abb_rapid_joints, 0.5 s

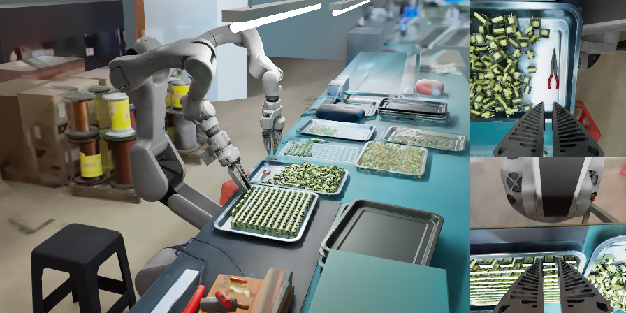R joints 30 -7 -141 -145 -20 -56 54, 408 -32 43, 55 0 -84, 0 100 1, 30. L joints -39 49 135 -122 -41 58 -52, 430 258 95, -1 12 -99, -100 -1 1, 15. Camera 945 -1674 800, -31 88 -34, 94 34 0
T_ROB_R: MoveAbsJ [29.9,-7.0,-141.2,-144.5,-20.0,-55.7,54.5], vmax, fine, tool0;
T_ROB_R: g_MoveTo 30.2;
T_ROB_L: MoveAbsJ [-39.3,49.4,134.8,-121.8,-40.8,58.1,-51.9], vmax, fine, tool0;
T_ROB_L: g_MoveTo 15.0;

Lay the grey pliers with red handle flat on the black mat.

T_ROB_R: MoveAbsJ [22.6,-21.8,-119.2,-139.5,-1.3,-57.5,59.8], vmax, fine, tool0;
T_ROB_R: g_MoveTo 42.8;
T_ROB_L: MoveAbsJ [-44.0,51.3,142.0,-96.5,-28.0,30.9,-68.8], vmax, fine, tool0;
